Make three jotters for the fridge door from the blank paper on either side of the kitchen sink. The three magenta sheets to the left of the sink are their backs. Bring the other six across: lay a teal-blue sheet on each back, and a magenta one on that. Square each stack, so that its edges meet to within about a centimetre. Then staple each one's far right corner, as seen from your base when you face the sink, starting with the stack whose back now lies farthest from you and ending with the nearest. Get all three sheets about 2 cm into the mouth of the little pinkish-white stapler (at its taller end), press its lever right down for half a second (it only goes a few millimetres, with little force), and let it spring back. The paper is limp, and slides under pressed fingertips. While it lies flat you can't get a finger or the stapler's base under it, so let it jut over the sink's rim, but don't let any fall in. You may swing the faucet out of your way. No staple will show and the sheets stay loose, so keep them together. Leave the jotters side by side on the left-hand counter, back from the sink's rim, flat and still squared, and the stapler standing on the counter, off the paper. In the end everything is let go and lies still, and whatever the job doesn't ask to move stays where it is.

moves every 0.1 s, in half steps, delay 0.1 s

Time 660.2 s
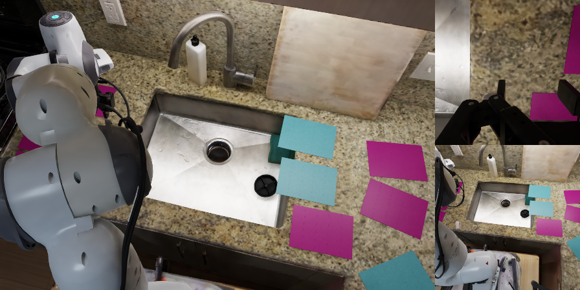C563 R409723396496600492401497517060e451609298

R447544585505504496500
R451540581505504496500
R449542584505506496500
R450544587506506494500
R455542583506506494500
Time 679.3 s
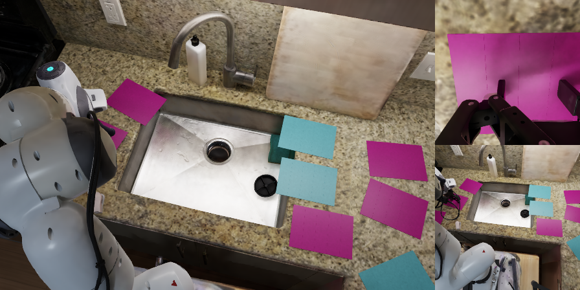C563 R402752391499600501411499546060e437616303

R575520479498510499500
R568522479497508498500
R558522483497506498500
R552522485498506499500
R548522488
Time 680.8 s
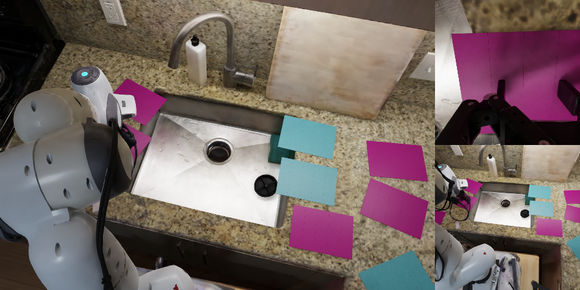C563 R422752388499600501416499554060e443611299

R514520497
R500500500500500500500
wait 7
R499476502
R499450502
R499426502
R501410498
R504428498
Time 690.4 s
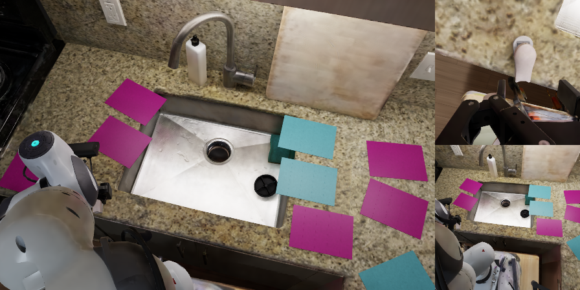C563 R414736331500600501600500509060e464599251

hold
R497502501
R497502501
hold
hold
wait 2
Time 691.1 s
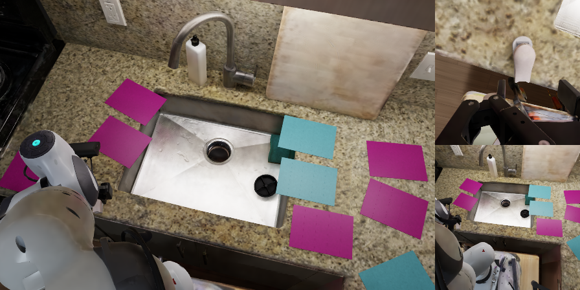C563 R414736331500600500600500508060e464599251

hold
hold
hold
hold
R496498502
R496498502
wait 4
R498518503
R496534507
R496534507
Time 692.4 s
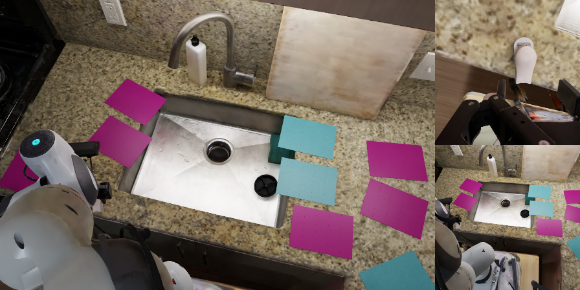C563 R413736332500600500600500508060e463599252

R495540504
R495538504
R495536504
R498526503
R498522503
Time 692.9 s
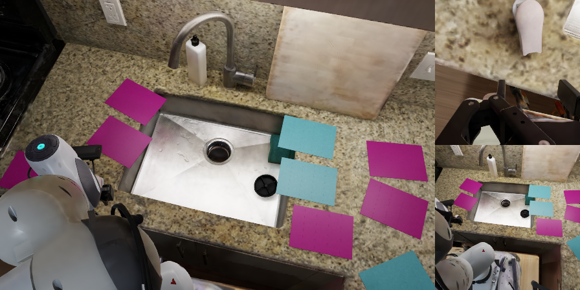C563 R413743333500600500600500509060e459598259

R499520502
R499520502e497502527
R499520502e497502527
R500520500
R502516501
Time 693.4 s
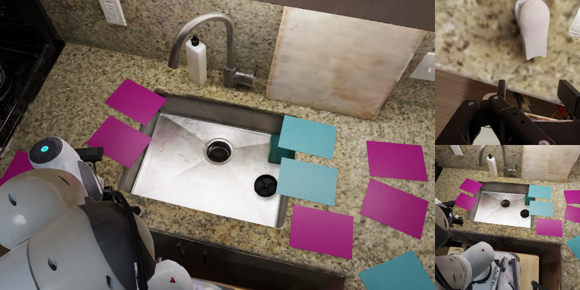C563 R412747333499600499600501508060e457599264

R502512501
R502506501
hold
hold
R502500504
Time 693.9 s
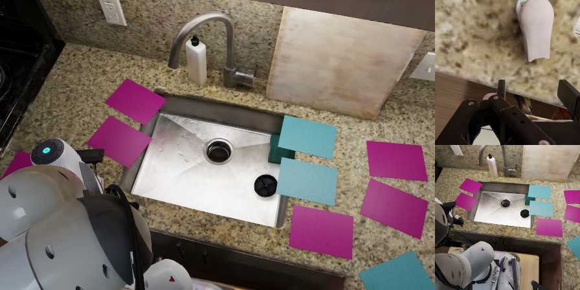C563 R412748333499600499600501508060e456599266

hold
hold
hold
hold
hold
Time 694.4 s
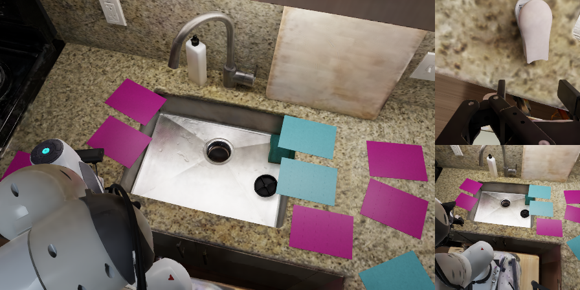C563 R412748333500600500600500509060e456599266

R499500516
R497500534500496500500
R496500547500492500500
R496502552498490499500
R497504546498488499500
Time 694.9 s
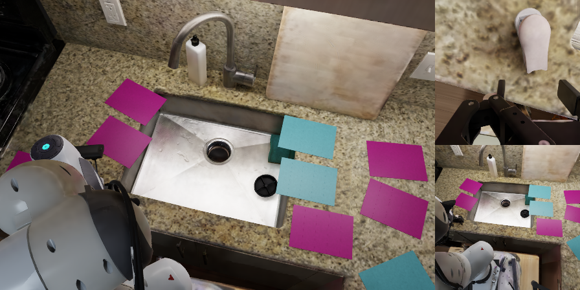C563 R412748337499600501600500509060e455599268

R500504531497490498500
R501504524497490498500
R502502520497492498500
R502500520497492498500
R503500518496492500500
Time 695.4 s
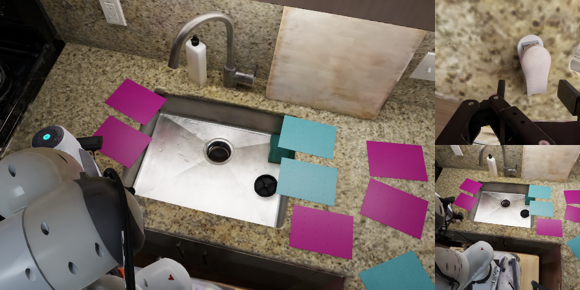C563 R411748343500600501599500512060e453600272

R504500519496490500500
R505500518496492500500
R504500512496494500500
R502498504496494500500
R503498499496494500500
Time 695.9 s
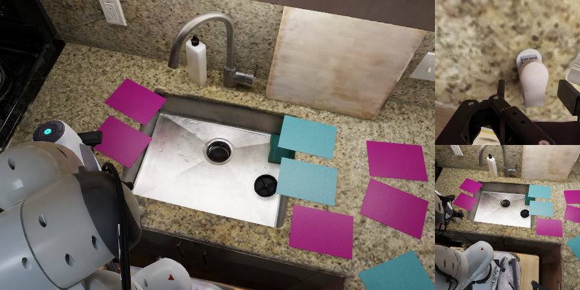C563 R411749347500600502599500514060e451600274

R504498498496496500500
R505498496496496500500
R505498496496496500500
R504498498
R504498498
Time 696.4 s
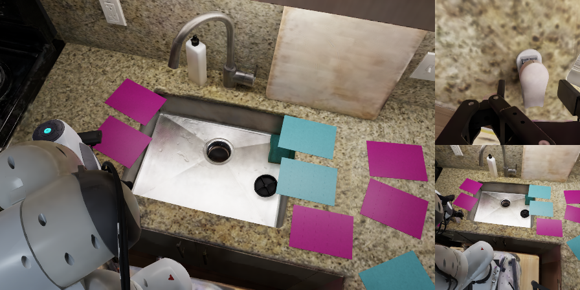C563 R411749347500600501599499516060e451601275

hold
hold
hold
R497498498
R497498498
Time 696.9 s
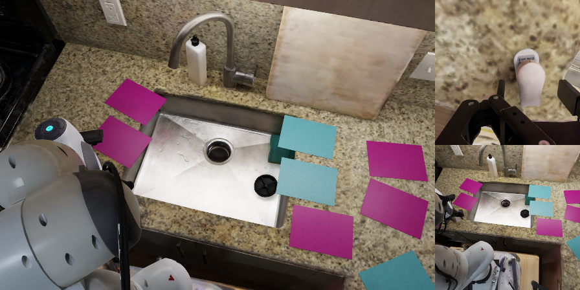C563 R412748347500600500599500516060e451601275

R497498498
hold
hold
hold
hold
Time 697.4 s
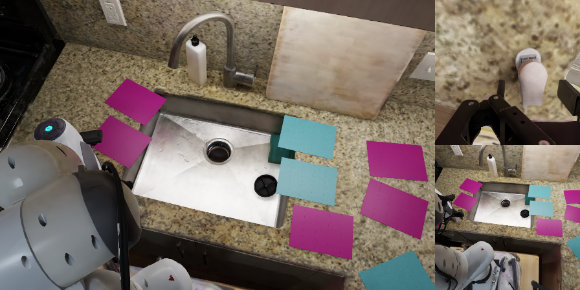C563 R411748346500600500599500517060e451601275

R500498500500500500460
R500498500500500500460
R498498499500500500460
R498500499500500500460
R498500499500500500462
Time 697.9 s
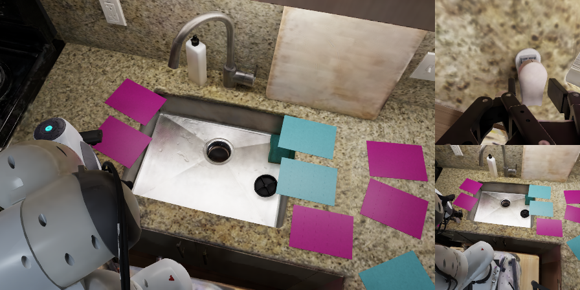C563 R411748346500600500599500517034e451601275

R500500500500500500470
R500500500500500500474
R500500500500500500474
R500500500500500500474
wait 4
R500478500
R500456500
R500436500
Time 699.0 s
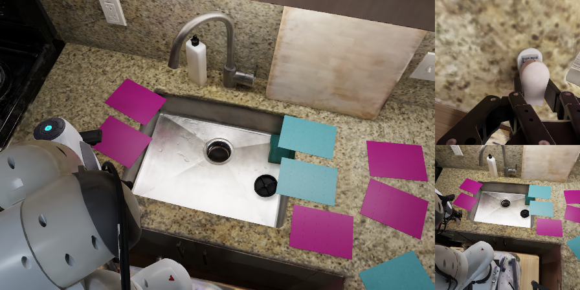C563 R411748346500600499599500517026e452600274

R500422500
R503418499
R504418500
R506442499
R506466502
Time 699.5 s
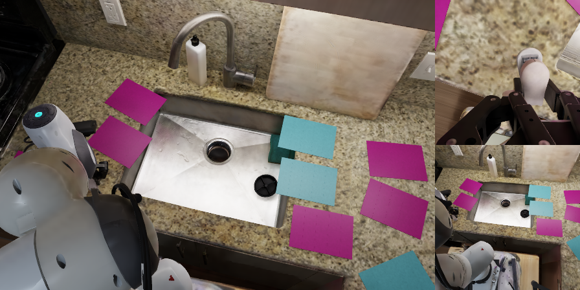C563 R410735346499600499599501517026e458599266

R508488503
R508500503
R508504503
R508504503
R508504503
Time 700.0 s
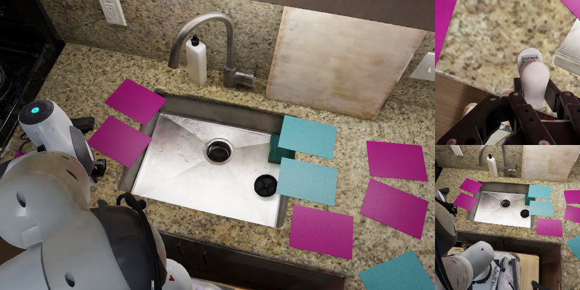C563 R410732346499600499599501517026e460599262

R506504502
R504504500
hold
hold
hold
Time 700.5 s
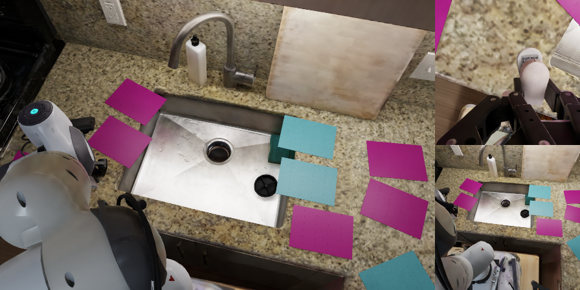C563 R411732346500600500599500517026e460599262

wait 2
Re499500502
R498500503500504500490e499500502
R497500505500506500490e498500503
R496500507500510500490e497500505
R495498511502514501490e495500508
R493498515502518501490e492500509
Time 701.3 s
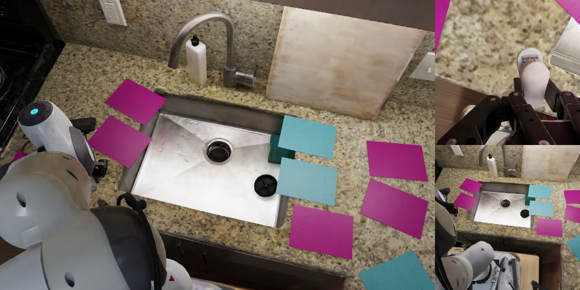C563 R412732346500600500599500513026e460599262

R490496520502522501490e490500512
R488496523500526500490e487502518
R486496526500530500490e484502521
R484496530500534500490e482502524
R484496530500536500490e481502526
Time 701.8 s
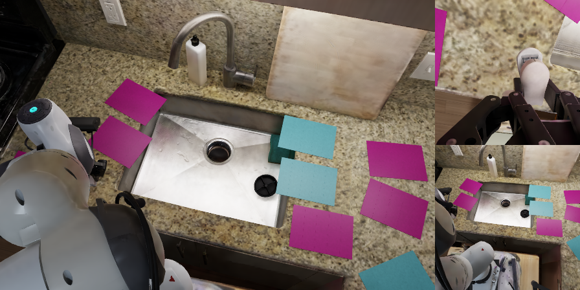C563 R411731348500600501600500498026e459599263

R482496531500540500490e480502528
R481496533498542499490e480504528
R480496535498546499490e479504529
R480496535498548499490e478504531
R480496535498552499490e477504533
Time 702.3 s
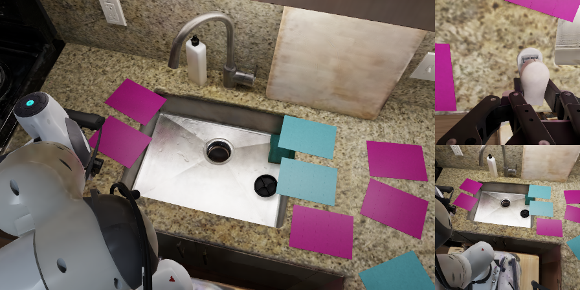C563 R409731353501600502596500472026e457599266

R480496535498554499490e475506532
R479496537498556499490e475506532
R478496535498560499490e474506533
R476496537497562498490e475508536
R476496537496564500490e475508536
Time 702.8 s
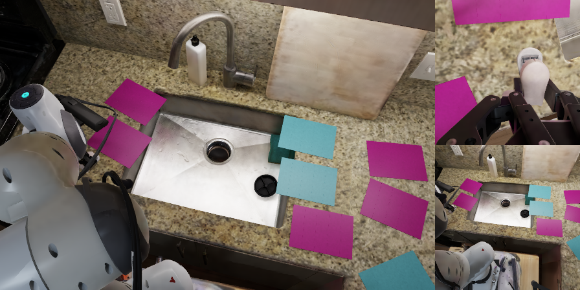C563 R406730359501600503580501440026e454600270

R477496540497564501490e474510538
R474498541497566501490e474510538
R473498539497568501490e474510538
R473498539497570501490e473512539
R470498540497572501490e473512539
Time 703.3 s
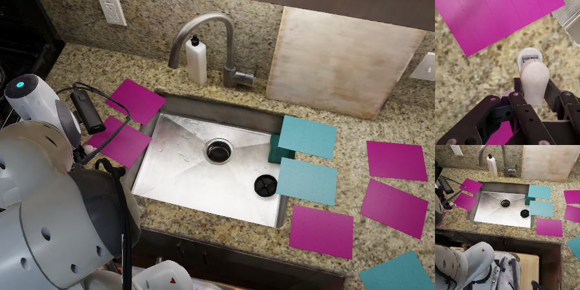C563 R403729365502600504549502413026e451601275

R472500541497574501490e472514541
R470500540497574501490e472514541
R470502540497574501490e472516541
R468502539496574502490e472516541
R467504538496576502490e472518541
